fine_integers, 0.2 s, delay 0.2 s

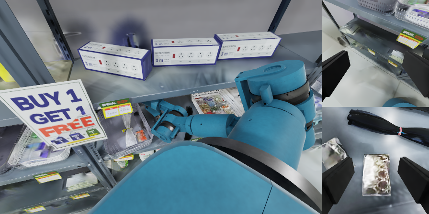R 453 -539 51, -40 -39 -83, -68 73 -1, 60. L 487 300 117, 78 0 -62, 0 -100 0, 72. Base. Head -49 46. Camera 40 -44 772, 46 -52 -72, -75 -66 0
45298,-53877,5118,9417,-23993,2990,5960,48669,29984,11721,28288,-82,13654,7200,0,0,0,-8549,7978

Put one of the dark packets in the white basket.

45277,-53647,4782,9238,-24140,2761,6016,48681,29997,11693,28260,-58,13675,7200,-14,-2,0,-8523,7979
